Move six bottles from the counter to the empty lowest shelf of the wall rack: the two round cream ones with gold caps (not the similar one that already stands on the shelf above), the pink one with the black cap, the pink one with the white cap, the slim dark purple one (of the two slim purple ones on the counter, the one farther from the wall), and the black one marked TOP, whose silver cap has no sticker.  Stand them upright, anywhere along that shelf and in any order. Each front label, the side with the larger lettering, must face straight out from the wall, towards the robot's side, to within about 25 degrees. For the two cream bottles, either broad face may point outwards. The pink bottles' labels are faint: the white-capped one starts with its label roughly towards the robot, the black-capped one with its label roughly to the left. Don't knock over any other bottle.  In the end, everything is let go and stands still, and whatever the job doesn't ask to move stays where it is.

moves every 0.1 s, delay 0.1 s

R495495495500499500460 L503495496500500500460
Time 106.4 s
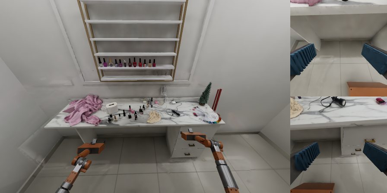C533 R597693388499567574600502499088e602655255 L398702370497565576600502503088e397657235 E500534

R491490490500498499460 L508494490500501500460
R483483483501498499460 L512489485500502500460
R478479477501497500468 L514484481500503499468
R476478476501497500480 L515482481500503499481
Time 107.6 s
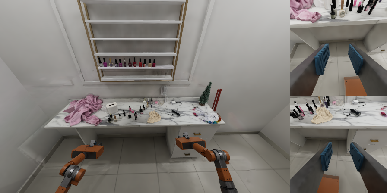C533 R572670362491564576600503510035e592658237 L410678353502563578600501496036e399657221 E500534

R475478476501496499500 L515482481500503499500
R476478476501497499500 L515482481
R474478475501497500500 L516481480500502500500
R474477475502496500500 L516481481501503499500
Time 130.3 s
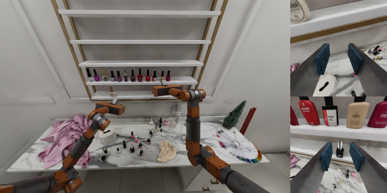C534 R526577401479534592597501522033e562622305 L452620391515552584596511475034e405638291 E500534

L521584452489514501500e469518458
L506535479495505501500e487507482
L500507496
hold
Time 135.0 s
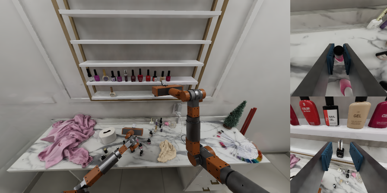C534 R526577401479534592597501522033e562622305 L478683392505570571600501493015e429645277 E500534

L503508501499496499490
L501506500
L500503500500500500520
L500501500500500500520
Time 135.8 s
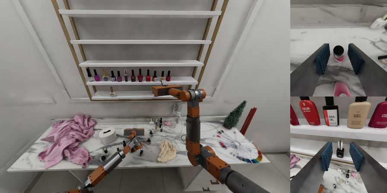C534 R526577401479534592597501522033e562622305 L479686393500571570600500500034e434643277 E500534

hold
L500486495
L500472489
L501464485
L501460483
L502477491
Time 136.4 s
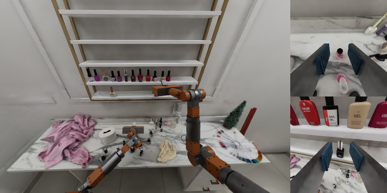C534 R526577401479534592597501522033e562622305 L478672389499570571600500501034e434644276 E500534

L501494499
hold
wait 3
L501502501500501500500e498501500
L502506502501506500500e490503500
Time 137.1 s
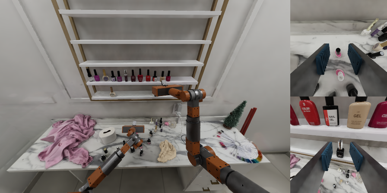C534 R526577401479534592597501522033e562622305 L479668387500570571600499501034e434644276 E500534

L503512504502512500500e478506500
L502517504503516500500e468507500
L501519503504518499500e460507500
L499519501505520498500e453506500
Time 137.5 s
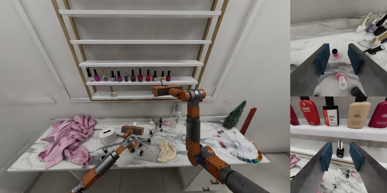C534 R526577401479534592597501522033e562622305 L481673389512568572599499484034e427646275 E500534

L495515498506521498500e449504499
L492510495507521497500e446501498
L488506494508519496500e446498498
L484501493508516495500e448495497
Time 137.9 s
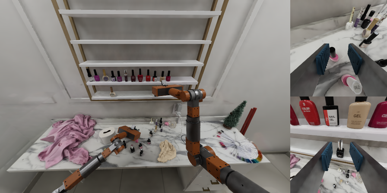C534 R526577401479534592597501522033e562622305 L481678388542558569586498450034e403647274 E500534

L481496493508513495500e450493496
L480494494508510496500e457491497
L482493495507507496500e465491497
L484493497505505497500e474493497
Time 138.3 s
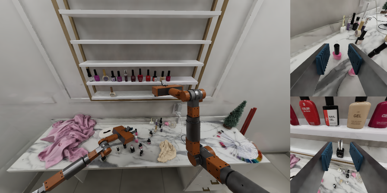C534 R526577401479534592597501522033e562622305 L475676385559546566575499434034e384645273 E500534

L490496498503503499500e485496498
L496499499e494498499
hold
hold
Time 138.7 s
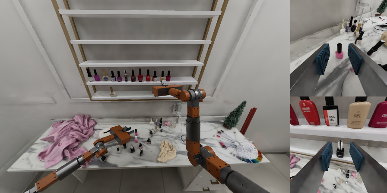C534 R526577401479534592597501522033e562623305 L471674384562542566572500431034e378643272 E500534

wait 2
R495515496500496498500e506510493
R485549484499487493500e521531476
R479573472498480490500e531544462
R484560473498484493500e526534466
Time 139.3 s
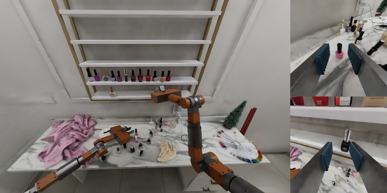C534 R522585398472535590595496531033e566628301 L471674384562542566572500431034e378643272 E500534

R496530487498494497500e512515484
R500506497
hold
hold
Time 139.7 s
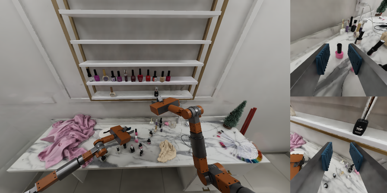C534 R518602391462539584589491545033e573637292 L471674384563542566572500431034e378643272 E500534

hold
R498505501500499499500e502502498
R494519502500495498500e508506494
R489536503499490498500e516511488
R489552503498488498500e523514484
R493565501497487498500e529516479
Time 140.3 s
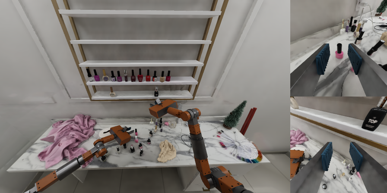C534 R515608392456539581585489552033e576639290 L471674384563542566572500431034e378643272 E500534

R500575498496488500500e534517475
R510578497496491503500e536517471
R521578497497495503500e535515469
R532577496496500503500e534512470
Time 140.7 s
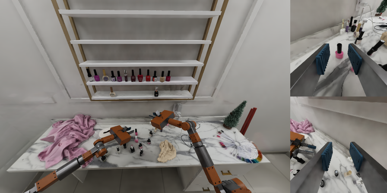C534 R515641391440541569574493567033e591647278 L471674384563542566572500431034e378643272 E500534

R539572495495503503500e531509471
R541561496496504503500e527506475
R535546497497505501500e520504481
R523529497498504500500e512502488
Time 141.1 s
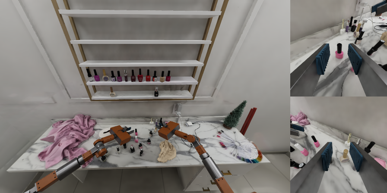C534 R530669390441541570577500564033e603650268 L471674384563542566572500431034e378643272 E500534

R508511498e504501495
R502503500
hold
hold
